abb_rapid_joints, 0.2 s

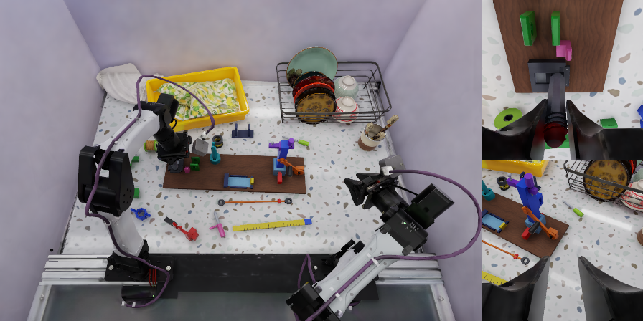R joints -52 32 44 -57 -72 -44, 191 -296 245, 88 41 -22, 43 -90 1, 32. L joints -12 106 83 -64 13 80, 339 230 83, -1 -23 -97, -100 3 0, 21. Camera -159 8 966, 49 -1 -87, 0 -100 1
T_ROB_R: MoveAbsJ [-52.3,31.6,43.6,-57.4,-72.1,-44.3], vmax, fine, tool0;
T_ROB_R: g_MoveTo 32.0;
T_ROB_L: MoveAbsJ [-11.7,106.4,82.8,-64.1,12.6,79.9], vmax, fine, tool0;
T_ROB_L: g_MoveTo 20.6;

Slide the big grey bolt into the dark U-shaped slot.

T_ROB_R: g_MoveTo 33.0;
T_ROB_L: MoveAbsJ [-11.4,108.6,86.0,-64.4,12.8,80.1], vmax, fine, tool0;
T_ROB_L: g_MoveTo 5.0;
